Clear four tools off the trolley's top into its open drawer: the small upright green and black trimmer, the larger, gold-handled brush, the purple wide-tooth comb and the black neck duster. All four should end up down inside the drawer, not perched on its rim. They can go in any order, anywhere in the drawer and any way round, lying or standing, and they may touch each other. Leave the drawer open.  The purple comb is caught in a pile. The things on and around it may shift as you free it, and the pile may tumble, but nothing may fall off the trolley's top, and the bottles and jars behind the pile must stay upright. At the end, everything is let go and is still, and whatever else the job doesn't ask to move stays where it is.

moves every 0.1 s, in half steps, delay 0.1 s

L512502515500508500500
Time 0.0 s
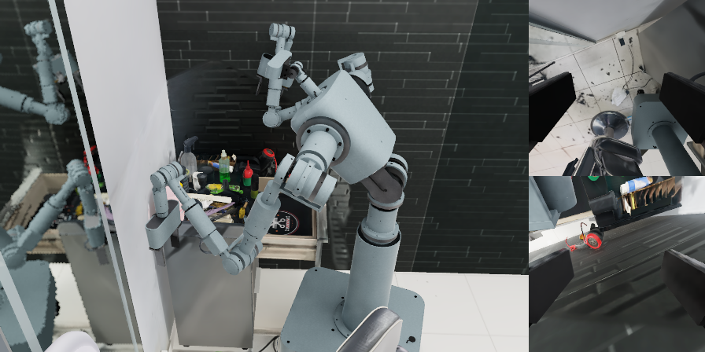C534 R509722726470595512410468531088e514725683 L426785545499600501535499594088e486765519

L522500526498514501500
L542502551498526501495
L557504568498536501495
L566504580500542500494
L570504585500544500500
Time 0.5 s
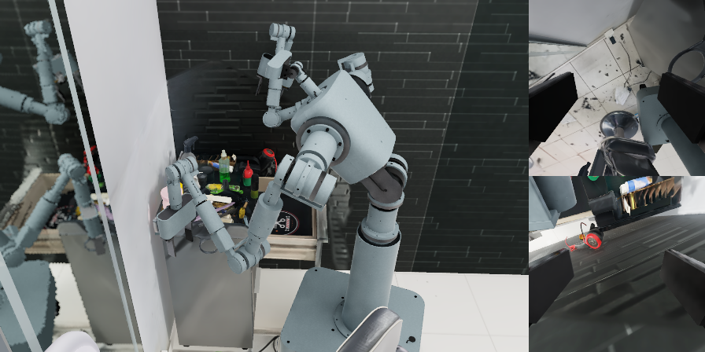C534 R509722726470595512410468531088e514725683 L437786558499600502556499583083e489767522

L572506586498544501494e525508540
L572506586497544499495e524506542
L573506588497544499494
L571504589498544501495
L572506586498544501494
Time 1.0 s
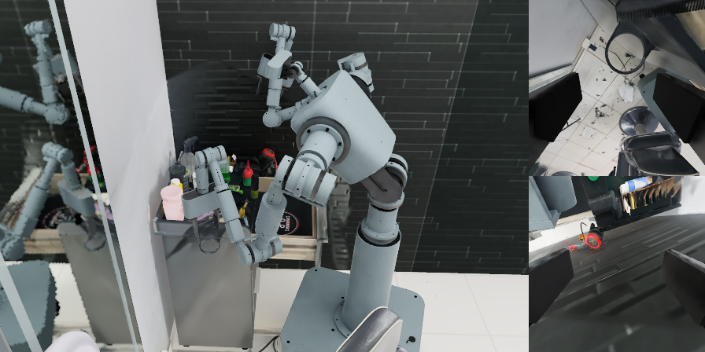C534 R509722726470595512410468531088e514725683 L459787584500600502587499549073e495768533

L572506586498546501495
L570506587498546501494
L570506587499544503495
L563504579499540503495
L559504572498538501500
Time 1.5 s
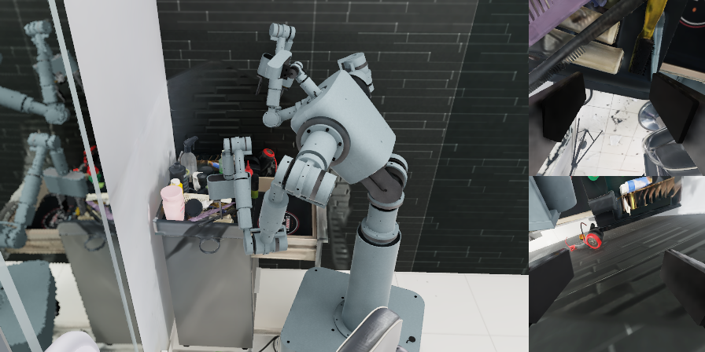C534 R509722726470595512410468531088e514725683 L479789607501600502600499509064e498767543

L540504551498526501500
L523502534499516503500
L507502514499508503500
L496502501
L493500498
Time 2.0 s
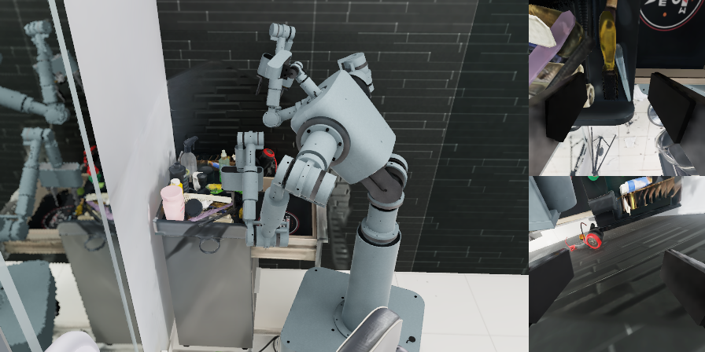C534 R509722726470595512410468531088e514725683 L487789616501600502600499494063e499765549

L492500496
L492500496
L493502498
L496502500
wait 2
L497518497500500500495
L494536496500500500495
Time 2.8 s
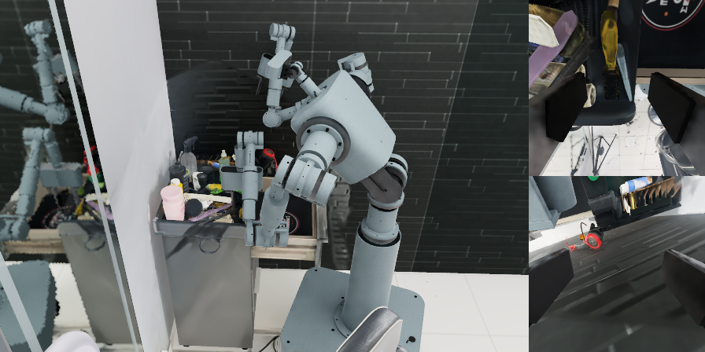C534 R509722726470595512410468531088e514725683 L486790616500600502600500494060e499765548

L492544495498500501489
L494546496498500501489
L494540496499500498489
L493534498499500498489e517510489
L493528498500500500489e521510492
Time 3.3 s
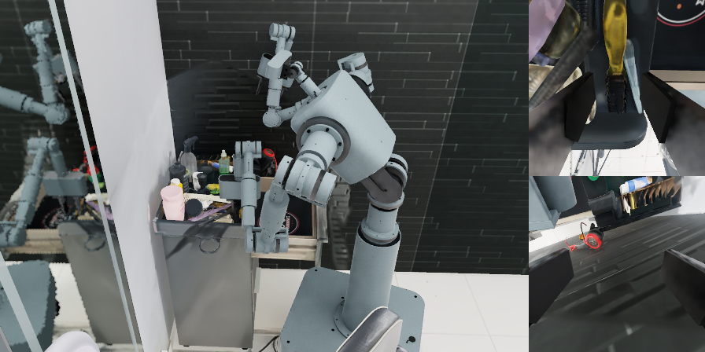C534 R509722726470595512410468531088e514725683 L484800615501600501600500494044e499767543

L499528498500500500490
L499522498500500500494
L499518498
L500508500500500500489
L500502500500500500495
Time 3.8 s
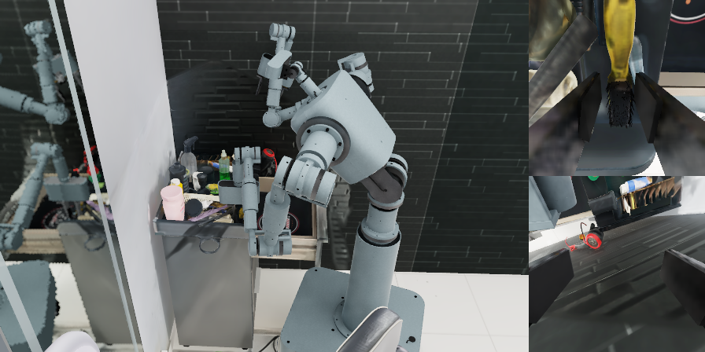C534 R509722726470595512410468531088e514725683 L483805615501600501600499494030e502769541

L500500500500500500489
L500500500500500500495
L500500500500500500489
L500502500500500500489
L500502500500500500490
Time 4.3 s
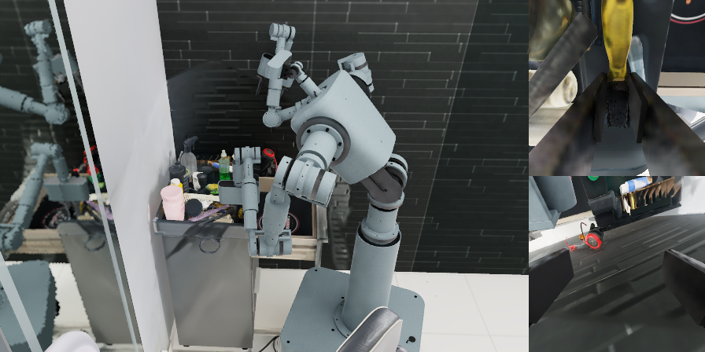C534 R509722726470595512410468531088e514725683 L483805615501600502600499494019e502769541

L500500500500500500495
L500500500500500500495
L500500500500500500495
L500500500500500500505
hold
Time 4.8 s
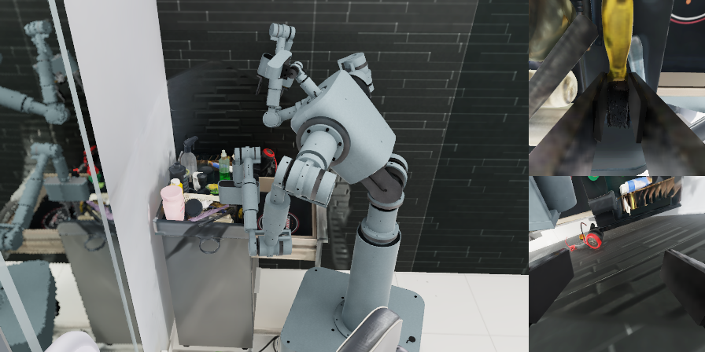C534 R509722726470595512410468531088e514725683 L483805615501600502600499494019e502769541

hold
L510488498
L519474499
L542466499
L559460499
L585472516500502500500
L601482531
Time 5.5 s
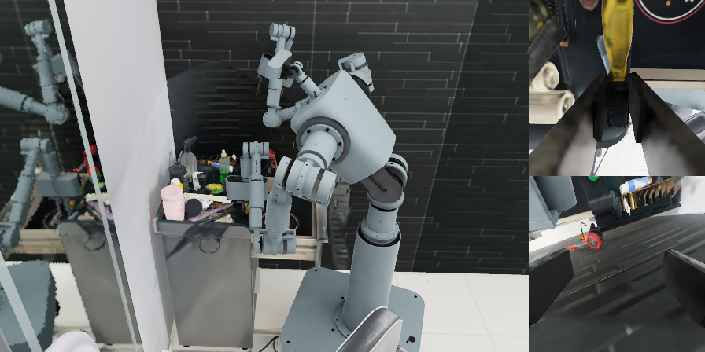C534 R509722726470595512410468531088e514725683 L495798616500600501600500495019e509770545

L606508538500504500500
L600530540
L571568525
L550598514
L528614500
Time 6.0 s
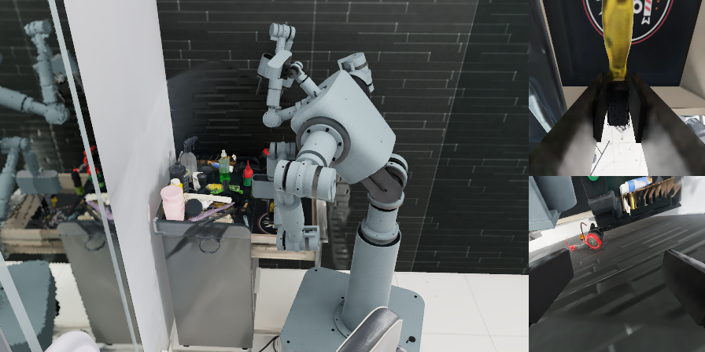C534 R509722726470595512410468531088e514725683 L516810624500600502600500493019e527772547

L521616499
L514602497
L512586498e537508480
L508562499e543504490
L510544498
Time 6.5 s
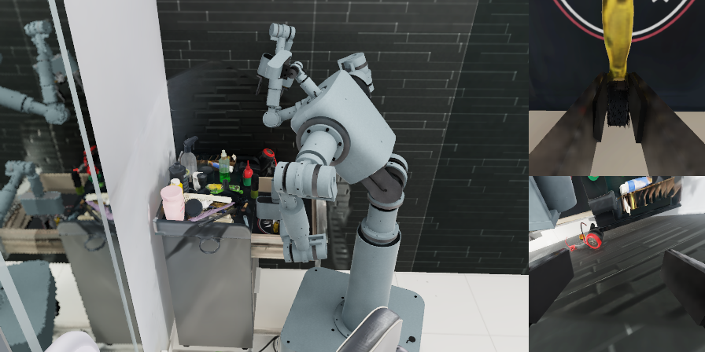C534 R509722726470595512410468531088e514725683 L521835624500600500600500493019e532775540

L504532499
L501528497
L500516500e521500499
L500504500e522498502
hold
